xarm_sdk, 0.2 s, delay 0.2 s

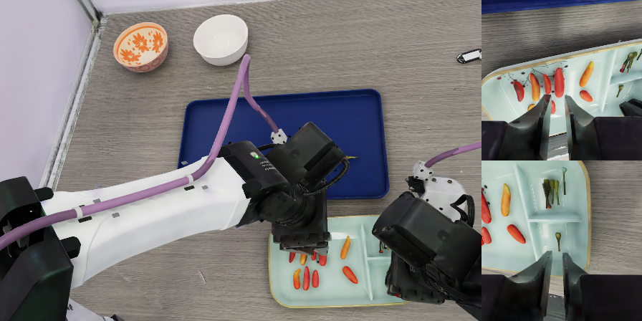R 152 -73 39, 36 24 -90, -1 -96 -26, 12. L 196 41 39, 14 -23 -96, 2 -97 24, 17. Camera 0 0 704, 44 22 -87, 10 -97 -20
right.set_servo_cartesian([151.6, -72.9, 39.3, -163.8, -20.0, -6.4])
right.set_gripper_position(118)
left.set_servo_cartesian([195.9, 41.1, 38.9, 166.2, -7.9, 2.9])
left.set_gripper_position(165)

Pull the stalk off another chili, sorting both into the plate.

right.set_servo_cartesian([212.6, -52.8, 93.3, -151.9, -22.7, -12.6])
right.set_gripper_position(132)
left.set_servo_cartesian([272.3, 58.1, 76.3, 172.7, -9.0, 6.3])
left.set_gripper_position(288)
